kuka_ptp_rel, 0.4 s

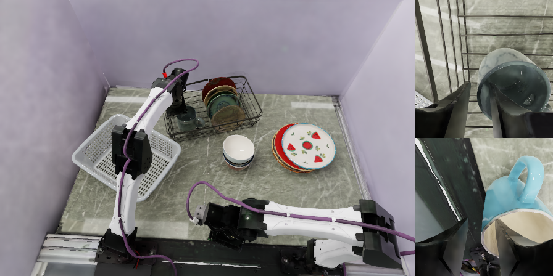R joints 80 85 61 -52 1 5, 47 -41 88, 6 23 -97, 97 -25 0, 38. L joints -16 134 128 -59 -15 -28, 518 192 107, 47 14 -87, 27 -96 0, 28. Camera -122 24 903, 55 3 -83, 5 -100 -1

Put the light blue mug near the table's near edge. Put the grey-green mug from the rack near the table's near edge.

R: PTP_REL {A1 -0.14, A2 0.07, A3 -0.01, A4 0.12, A5 -0.36, A6 -0.04}
R: GRIP(0.0)
L: PTP_REL {A1 0.12, A2 -0.06, A3 -0.10, A4 0.15, A5 -0.16, A6 -0.13}
L: GRIP(0.0)
